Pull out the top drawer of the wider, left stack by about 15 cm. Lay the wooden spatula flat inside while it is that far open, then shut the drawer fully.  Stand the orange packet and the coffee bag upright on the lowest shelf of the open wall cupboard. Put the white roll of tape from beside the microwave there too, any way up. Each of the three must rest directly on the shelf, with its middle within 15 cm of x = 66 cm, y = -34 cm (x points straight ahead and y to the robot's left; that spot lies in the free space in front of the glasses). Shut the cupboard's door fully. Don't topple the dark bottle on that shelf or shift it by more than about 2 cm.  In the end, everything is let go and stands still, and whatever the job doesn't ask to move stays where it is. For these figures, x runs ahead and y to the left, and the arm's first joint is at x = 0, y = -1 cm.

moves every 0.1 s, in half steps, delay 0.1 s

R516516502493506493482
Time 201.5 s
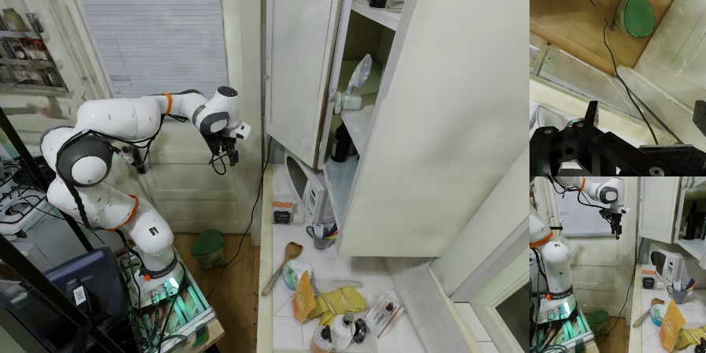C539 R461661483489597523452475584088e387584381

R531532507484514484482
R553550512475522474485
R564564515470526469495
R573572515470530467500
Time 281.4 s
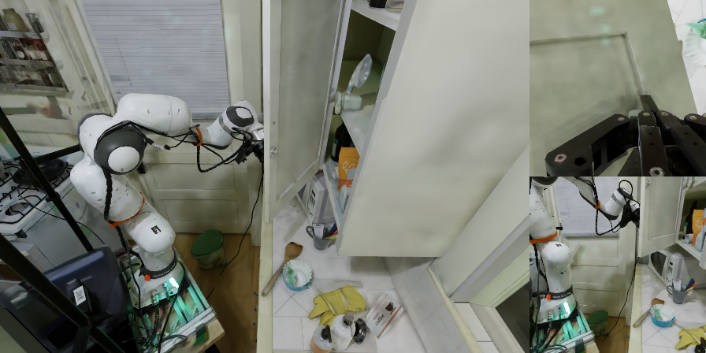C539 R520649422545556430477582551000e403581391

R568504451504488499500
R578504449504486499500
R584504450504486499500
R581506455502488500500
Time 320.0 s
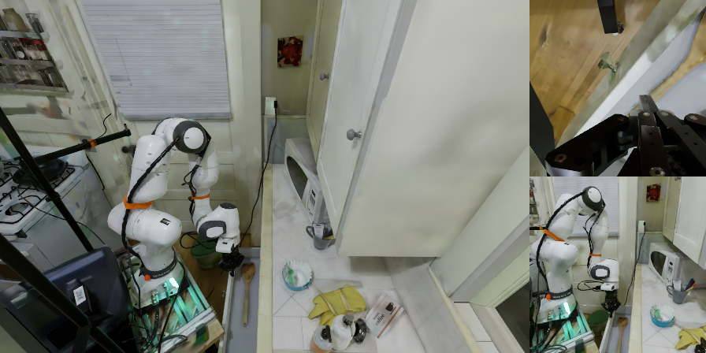C539 R464769406501594465585518550000e429605442

R446488537472458512500
R452496536472458512500
R459504534472458512500
R474524527470458510500
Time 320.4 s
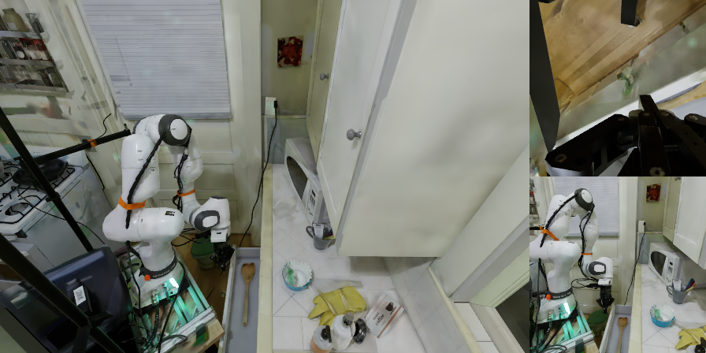C539 R454768412503589454569531565000e411606450

R491544523470458510500e434576565
R502566516468458510500
R506584511468456512500
R513592508468456512500
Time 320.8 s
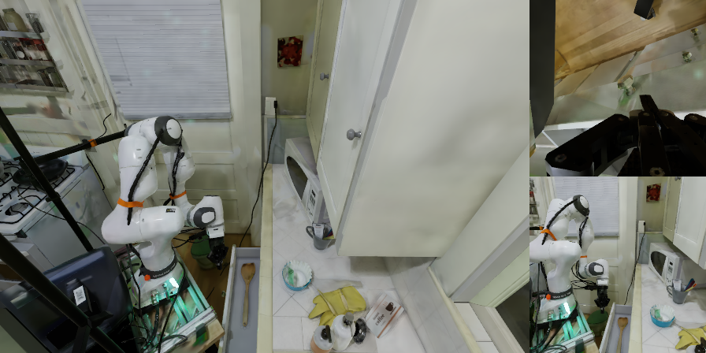C539 R449773415510582444549545574000e400614458

R515594506468456512500
R532576505473462508500
R546556505477468505500
R550534505484476502500
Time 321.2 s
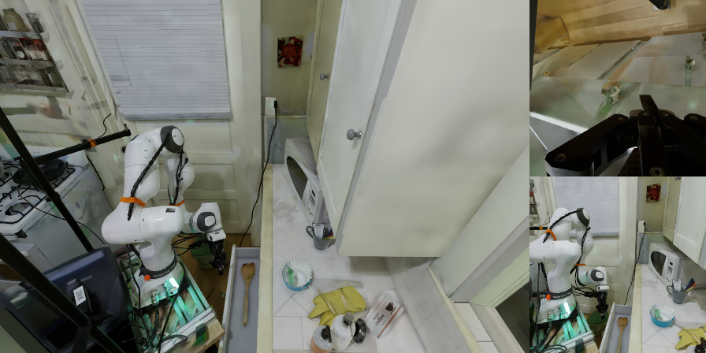C539 R449784415517576437533556576000e396629466

R548518507488482502500
R549506509490486501500
R555500510490486499500
R570496508490484499500
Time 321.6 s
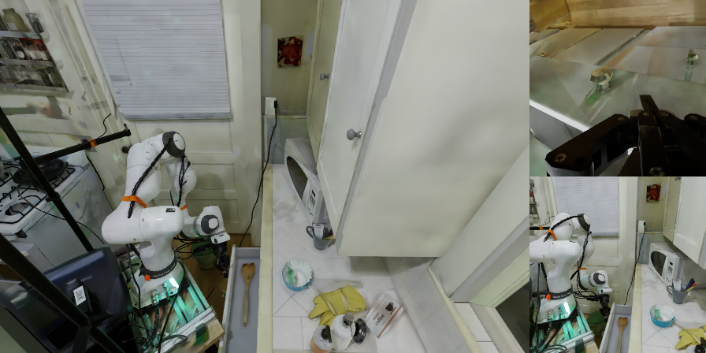C539 R455789414523572435525561576000e394638470

R588496505488480496500
R607496503486478496500
R619496503487476494500
R625496500487476494500
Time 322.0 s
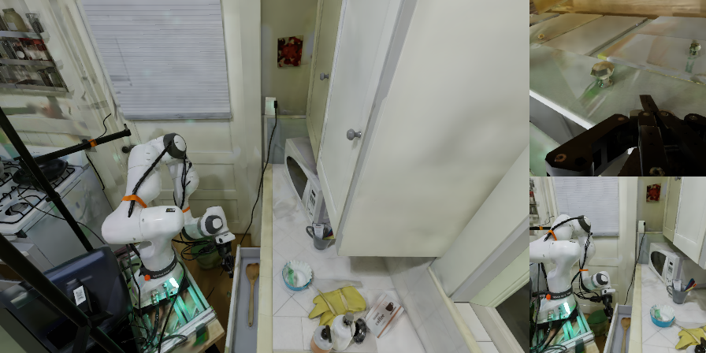C539 R464789414528569434518564575000e395642471

R625496500487476494500
R625498500487476494500
R623498500487476494500
R615500501489478494500
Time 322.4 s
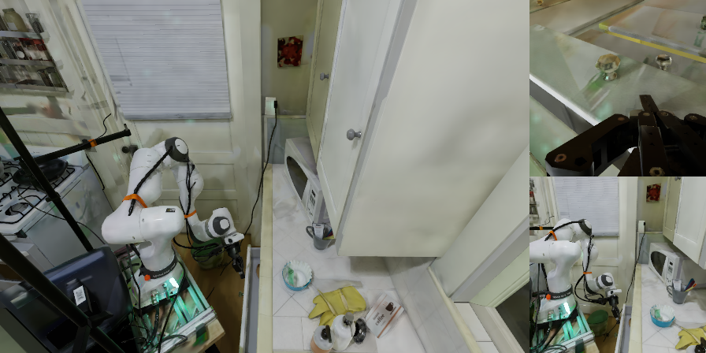C539 R478788413536565433511568572000e396649473

R607500499488480496500
R595500500490482497500
R587502500490484497500
R579502501492484499500
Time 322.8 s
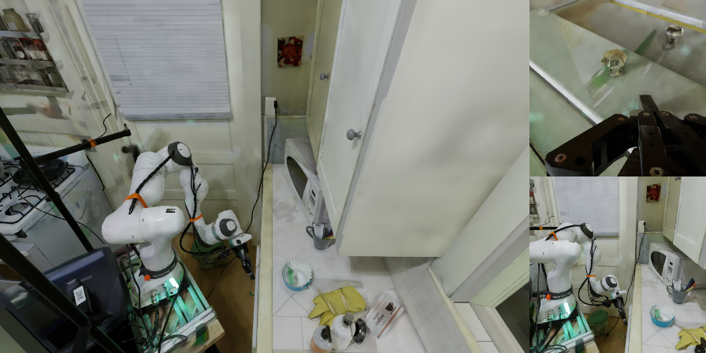C539 R490788411542561433507572570000e398656474

R574502503492484499500
R560500507494488499500
R549500509496492497500
R549498511499494496500
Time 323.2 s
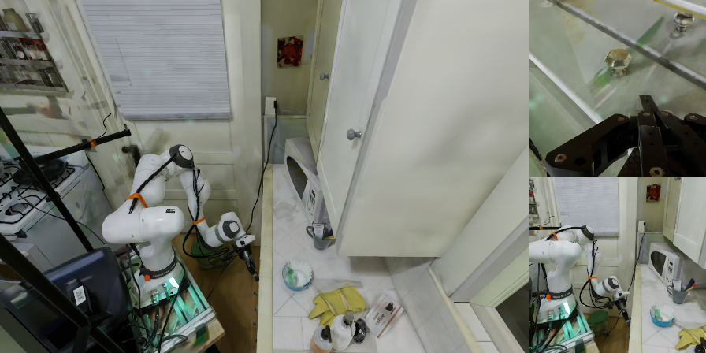C539 R494788410545559433503574568000e399660474

R549498511499494496500
R528486518
R508472525498496498500
R481454534498498500540
R453436544498500502540
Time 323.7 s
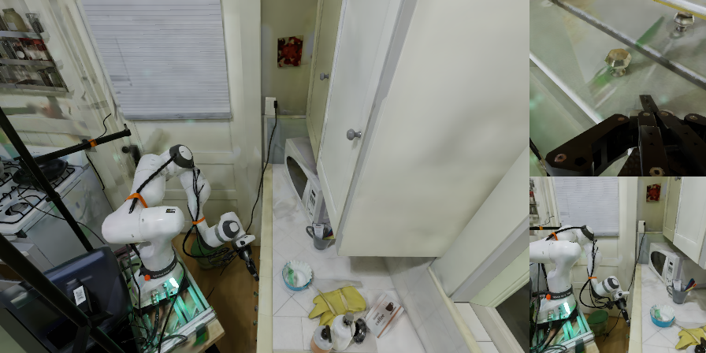C539 R494788411545559433503574567001e398659474

R426422550499502504540
R402418550499506506540
R418434537501506506540
R442452522501508504540
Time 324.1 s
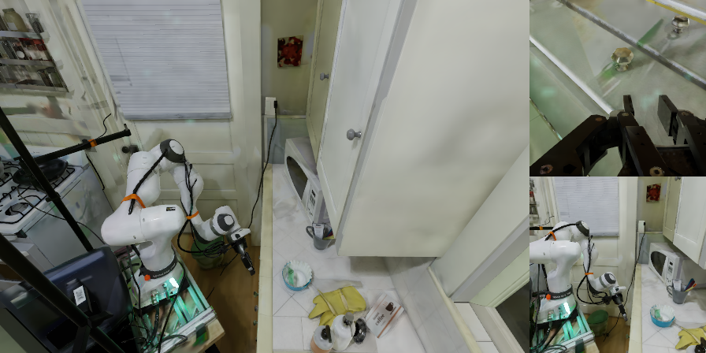C539 R487781416546558433501575566034e391652473

R468468510504508503540
R485480504502508500540
R493484505502508500531
R493486509502506500522
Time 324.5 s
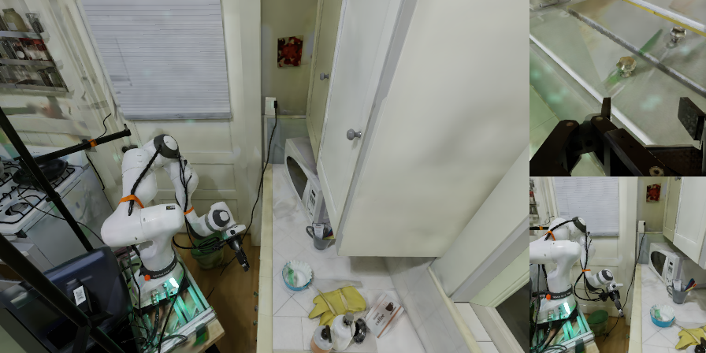C539 R482777417545559433501575566070e387645471

R492488511502506500513
R493492509
R493496505
R496500501
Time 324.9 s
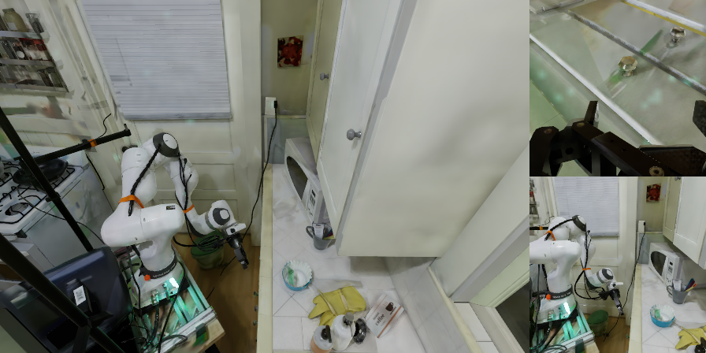C539 R482776418543560432502574567088e388643470

hold
R501502496
R502502498
hold
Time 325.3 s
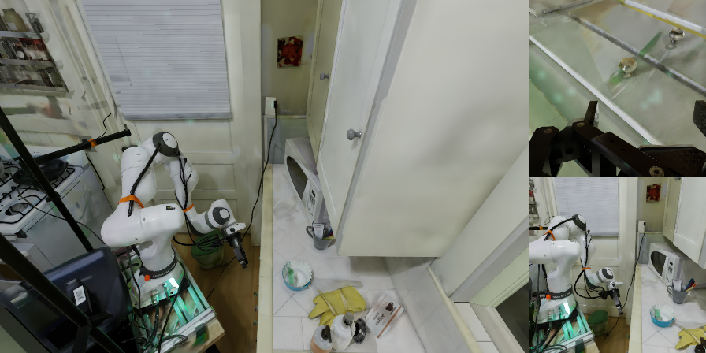C539 R481776418542560432502574567088e388642470

hold
hold
hold
hold
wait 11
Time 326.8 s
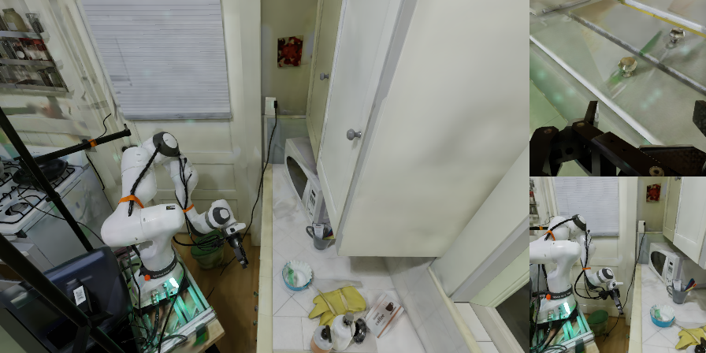C539 R481776418543560432503574567088e388642470

done
